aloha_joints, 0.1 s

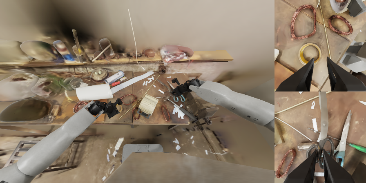R joints -44 -61 69 99 -69 -50 3, 563 -252 70, 26 32 -91, 60 -79 -11, 18. L joints -9 56 -20 -121 12 54 36, 398 227 66, 23 -35 -91, -84 -55 0, 37. Torso joints -240. Base. Camera 160 62 726, 54 1 -84, 0 -100 -1
[-0.154, 0.972, -0.357, -2.111, 0.213, 0.947, 0.636, 0.41, -0.767, -1.072, 1.203, 1.724, -1.203, -0.868, 0.056, 0.20, -0.240, 0.000, 0.000, 0.000]

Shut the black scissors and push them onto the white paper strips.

[-0.154, 0.972, -0.357, -2.111, 0.213, 0.947, 0.636, 0.40, -0.873, -1.047, 1.307, 1.660, -1.000, -0.811, 0.303, 0.00, -0.240, 0.000, 0.000, 0.001]
